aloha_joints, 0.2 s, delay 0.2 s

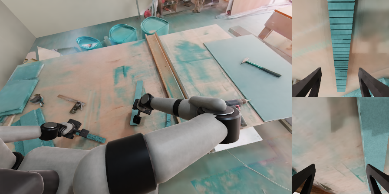R joints -66 55 -92 -115 -49 -4 -53, 361 -124 67, 24 0 -97, 27 96 7, 74. L joints -67 83 -115 -130 -28 45 -40, 192 319 45, 6 29 -96, -98 20 0, 53. Camera 41 -221 733, 53 12 -84, 8 -99 -9
[-1.164, 1.453, -2.004, -2.275, -0.487, 0.791, -0.705, 0.59, -1.153, 0.957, -1.599, -2.010, -0.859, -0.067, -0.917, 0.83]

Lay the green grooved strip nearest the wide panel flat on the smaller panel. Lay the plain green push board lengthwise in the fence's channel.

[-1.163, 1.451, -2.004, -2.276, -0.486, 0.792, -0.704, 0.61, -1.161, 0.871, -1.569, -1.943, -0.915, -0.119, -0.928, 0.85]
